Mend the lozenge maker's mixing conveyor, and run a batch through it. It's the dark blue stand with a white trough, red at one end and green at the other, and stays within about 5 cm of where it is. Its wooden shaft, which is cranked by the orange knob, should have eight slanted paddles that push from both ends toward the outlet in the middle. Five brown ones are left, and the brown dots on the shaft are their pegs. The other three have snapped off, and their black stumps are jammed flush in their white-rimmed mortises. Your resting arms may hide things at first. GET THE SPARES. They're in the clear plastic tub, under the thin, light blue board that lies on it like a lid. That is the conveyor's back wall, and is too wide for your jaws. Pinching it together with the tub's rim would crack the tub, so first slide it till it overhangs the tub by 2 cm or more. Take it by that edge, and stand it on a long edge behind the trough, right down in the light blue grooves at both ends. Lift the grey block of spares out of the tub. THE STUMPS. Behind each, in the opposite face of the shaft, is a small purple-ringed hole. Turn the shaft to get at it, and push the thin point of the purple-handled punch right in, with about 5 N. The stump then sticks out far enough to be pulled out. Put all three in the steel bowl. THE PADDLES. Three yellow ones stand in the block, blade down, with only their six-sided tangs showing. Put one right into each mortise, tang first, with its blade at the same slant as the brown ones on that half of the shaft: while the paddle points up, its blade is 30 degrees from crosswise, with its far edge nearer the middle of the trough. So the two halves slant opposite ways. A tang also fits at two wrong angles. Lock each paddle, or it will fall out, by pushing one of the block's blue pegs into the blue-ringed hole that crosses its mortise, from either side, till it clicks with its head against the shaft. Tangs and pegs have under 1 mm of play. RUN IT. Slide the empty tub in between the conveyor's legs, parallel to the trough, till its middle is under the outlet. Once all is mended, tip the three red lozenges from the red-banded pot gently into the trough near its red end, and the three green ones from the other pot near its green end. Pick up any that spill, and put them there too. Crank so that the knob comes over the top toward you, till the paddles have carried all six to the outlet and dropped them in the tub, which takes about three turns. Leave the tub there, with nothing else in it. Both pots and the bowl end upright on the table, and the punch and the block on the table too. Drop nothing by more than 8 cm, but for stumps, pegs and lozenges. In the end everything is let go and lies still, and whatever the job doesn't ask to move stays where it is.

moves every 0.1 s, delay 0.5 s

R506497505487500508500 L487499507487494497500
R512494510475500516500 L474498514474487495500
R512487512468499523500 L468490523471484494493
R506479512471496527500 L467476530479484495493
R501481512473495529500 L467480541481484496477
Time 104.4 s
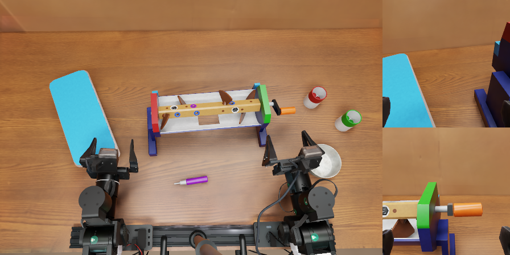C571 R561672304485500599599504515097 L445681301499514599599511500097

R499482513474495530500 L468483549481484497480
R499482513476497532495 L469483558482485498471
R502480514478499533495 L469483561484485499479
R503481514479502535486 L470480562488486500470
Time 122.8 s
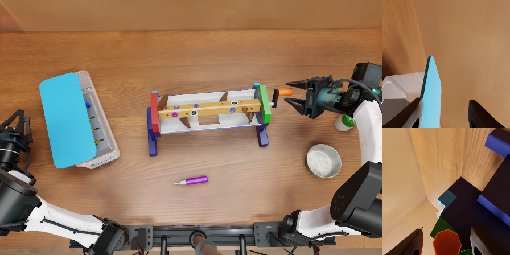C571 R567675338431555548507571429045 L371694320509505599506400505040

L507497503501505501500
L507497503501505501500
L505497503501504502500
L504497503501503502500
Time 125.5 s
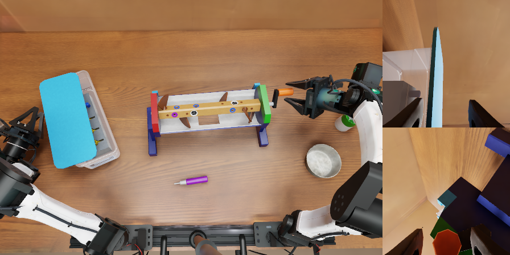C571 R567675338431555548507571429045 L380695329533501595506400499040

L508511502496497494500
L505510500496497494500
L504511497496497494500
L503510497497497495500
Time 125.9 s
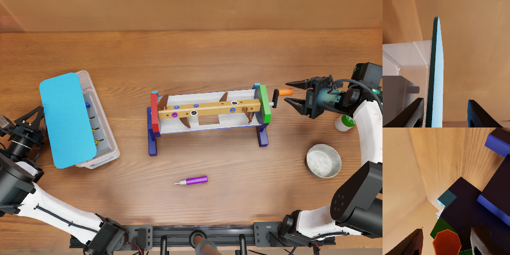C571 R567675338431555548507571429045 L383696329534501594504400500037

L503510496497497495500
L503509497497498495500
L503507497498498496500
L501505498499499497500
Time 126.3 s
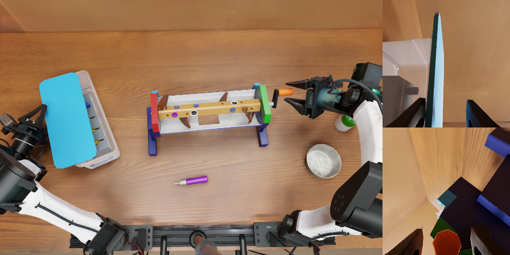C571 R567675338431555548507571429045 L384697331534502594504400500036

L501504499
L500503500
hold
hold
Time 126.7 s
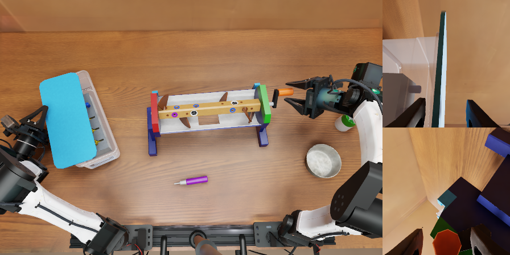C571 R567675338431555548507571429045 L385698330532502595501400502036

hold
L500500500500500500465
L500500500500500500465
L500500500500500500489
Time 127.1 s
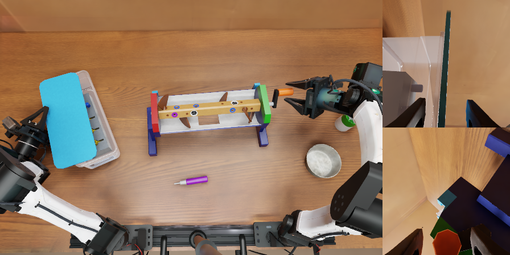C571 R567675338431555548507571429045 L385699330531502595499400503036

hold
hold
hold
hold
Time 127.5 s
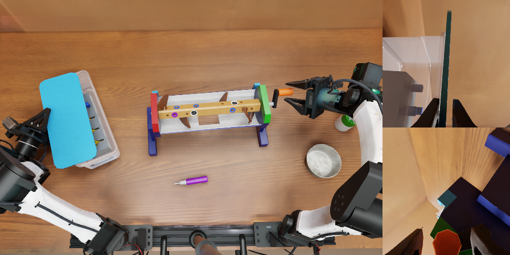C571 R567675338431555548507571429045 L385699330531502595499400503008

hold
L500480500500500501496
L501460500
L501435504503502507496
L500416508507504515496
L506416510509507521496
L511421511510509525496
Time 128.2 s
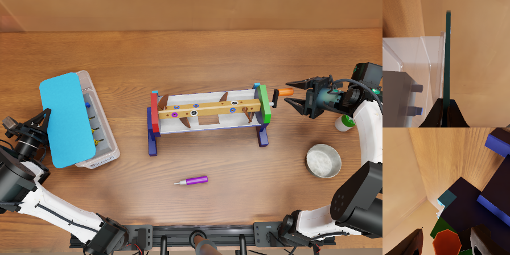C571 R567675338431555548507571429045 L385699330531502595499400503005

L517429510511511526496
L520433509512513527496
L520433508512513527496
L521432507513513528496
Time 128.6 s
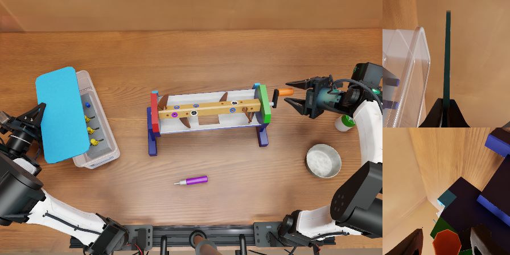C571 R567675338431555548507571429045 L386684332533506594495400508005

L526431506516515530496
L531432505519516532496
L540432505522519534496
L546433504523521534496
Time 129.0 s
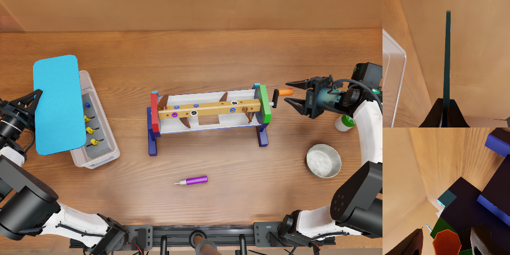C571 R567675338431555548507571429045 L391672335542512590505401510005

L555432504527524537496
L561432503530525539496
L570434503534528541496
L576437502535529541496
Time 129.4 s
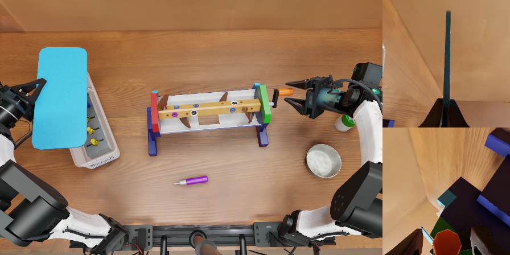C571 R567675338431555548507571429045 L399663337550517585520402508005

L581444503537531542496
L584451503537532541496
L584456502537532539496
L581461502536530536496
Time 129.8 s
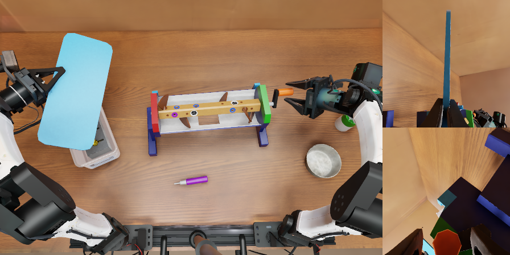C571 R567675338431555548507571429045 L417651340566523572541409491005

L574471503533528531496
L570479503529525528496
L564484502526523524496
L561486501525521521496
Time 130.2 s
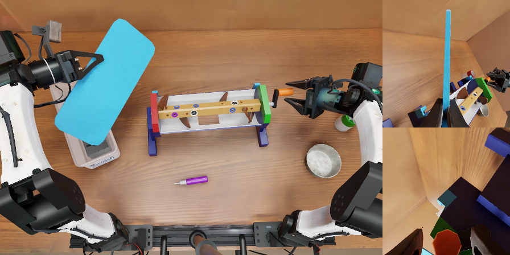C571 R567675338431555548507571429045 L451638341580535549559439447005

L556488500524519517496
L553491500523517514496
L555504496519517512496
L559515494517518511496
